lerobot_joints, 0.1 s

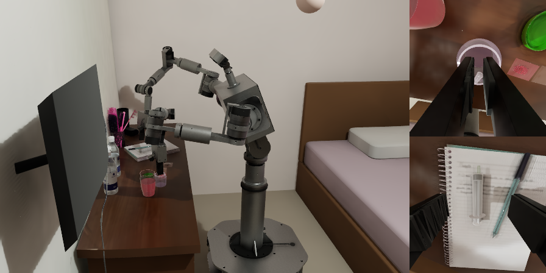R joints 41 31 -29 -94 99 61 24, 609 -343 95, 12 8 -99, 53 -85 0, 71. L joints -34 75 13 -89 -100 72 -110, 523 58 76, 0 -1 -100, 22 -97 0, 10. Base. Camera 495 1690 848, -11 -93 -34, -99 12 0
{"right_j1.pos": 40.7, "right_j2.pos": 30.7, "right_j3.pos": -29.2, "right_j4.pos": -93.6, "right_j5.pos": 98.7, "right_j6.pos": 60.7, "right_j7.pos": 23.8, "right_grip.pos": 98, "left_j1.pos": -34.5, "left_j2.pos": 75.3, "left_j3.pos": 12.6, "left_j4.pos": -88.9, "left_j5.pos": -99.6, "left_j6.pos": 72.5, "left_j7.pos": -109.8, "left_grip.pos": 14, "forward.pos": 0.0, "left.pos": 0.0, "turn_left.pos": 0.0}

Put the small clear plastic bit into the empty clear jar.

{"right_j1.pos": 40.7, "right_j2.pos": 30.7, "right_j3.pos": -29.2, "right_j4.pos": -93.6, "right_j5.pos": 98.7, "right_j6.pos": 60.7, "right_j7.pos": 23.8, "right_grip.pos": 100, "left_j1.pos": -33.5, "left_j2.pos": 75.4, "left_j3.pos": 13.3, "left_j4.pos": -88.8, "left_j5.pos": -98.8, "left_j6.pos": 71.6, "left_j7.pos": -109.8, "left_grip.pos": 5, "forward.pos": 0.0, "left.pos": 0.0, "turn_left.pos": 0.0}
